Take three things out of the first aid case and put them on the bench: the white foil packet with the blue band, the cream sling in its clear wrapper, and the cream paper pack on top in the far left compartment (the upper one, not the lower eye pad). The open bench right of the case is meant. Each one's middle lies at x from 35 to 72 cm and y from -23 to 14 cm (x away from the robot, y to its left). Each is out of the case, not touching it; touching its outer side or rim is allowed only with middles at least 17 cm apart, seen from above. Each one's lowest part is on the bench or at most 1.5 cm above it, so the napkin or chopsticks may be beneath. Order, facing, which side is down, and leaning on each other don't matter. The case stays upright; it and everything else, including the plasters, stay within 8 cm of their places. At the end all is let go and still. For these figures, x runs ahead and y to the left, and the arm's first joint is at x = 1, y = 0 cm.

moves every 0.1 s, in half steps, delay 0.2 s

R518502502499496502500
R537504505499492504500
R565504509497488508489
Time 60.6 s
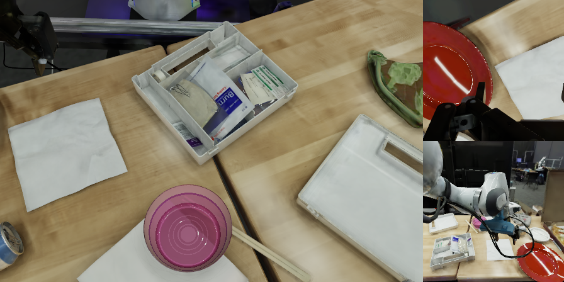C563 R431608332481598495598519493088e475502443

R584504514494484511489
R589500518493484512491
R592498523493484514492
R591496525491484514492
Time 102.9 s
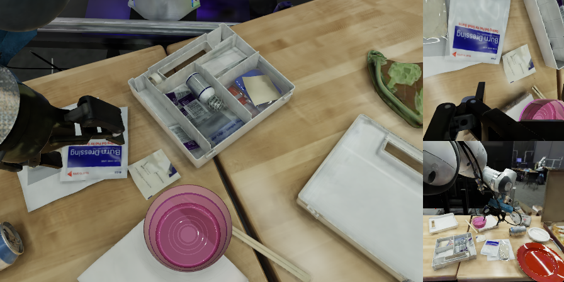C563 R468608300527593523592468523088e471510397

hold
R496504499
R497504497
R499502497
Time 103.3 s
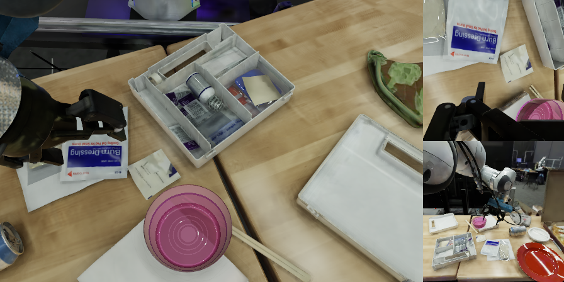C563 R468607300527594523592468524088e471509398

R501502496
R502502494
R501502496
R501502496
R501502496
R501502496
R501502496
R501500496
R500498496
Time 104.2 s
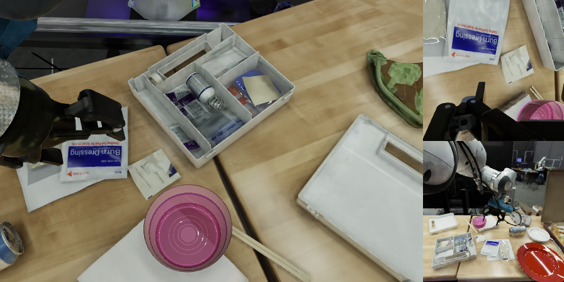C563 R468608300527594523592468524088e471509398

R500498494
R501498496
R501498496
hold
hold
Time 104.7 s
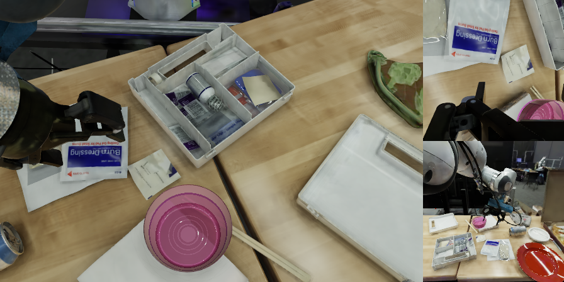C563 R468608300527594523592468524088e471509398

hold
hold
hold
hold
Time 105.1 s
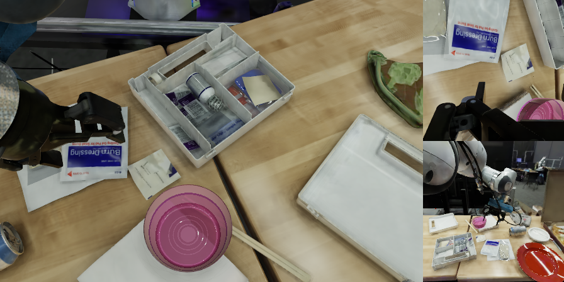C563 R468608300527594523592468524088e471509398

hold
hold
hold
hold
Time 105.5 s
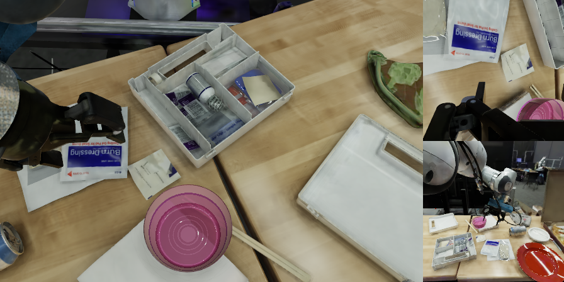C563 R468608300527594523592468524088e471509398

hold
hold
hold
hold
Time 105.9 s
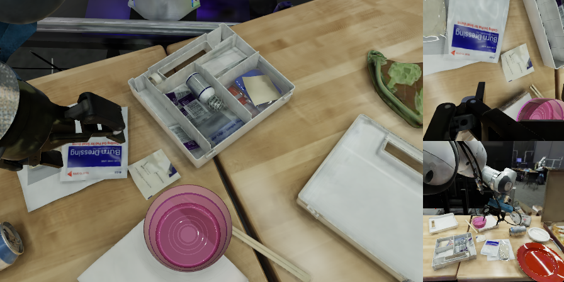C563 R468608300527594523592468524088e471509398

hold
hold
hold
hold
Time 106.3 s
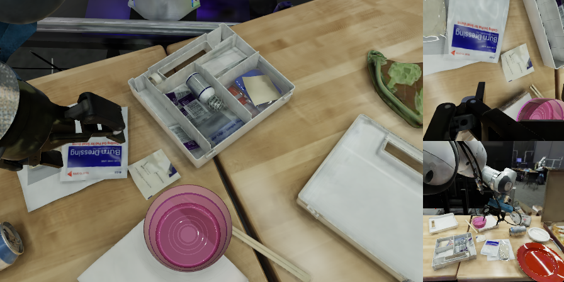C563 R468608300527594523592468524088e471509398

done
